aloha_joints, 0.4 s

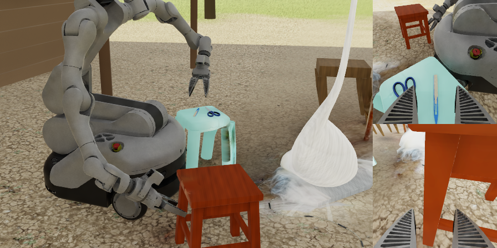R joints -49 -26 8 -38 -5 28 56, 452 -313 171, 58 56 -59, 70 -71 1, 79. L joints -67 88 175 -58 -60 -57 -72, 283 435 425, 10 -71 -69, -99 -13 0, 79. Camera 971 -1676 1060, -32 88 -34, 94 34 0
[-1.166, 1.544, 3.060, -1.007, -1.047, -0.996, -1.264, 0.66, -0.854, -0.463, 0.136, -0.655, -0.092, 0.482, 0.972, 0.66]

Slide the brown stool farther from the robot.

[-1.166, 1.544, 3.060, -1.007, -1.047, -0.996, -1.264, 0.67, -0.897, -0.479, 0.154, -0.695, -0.076, 0.466, 0.992, 0.67]
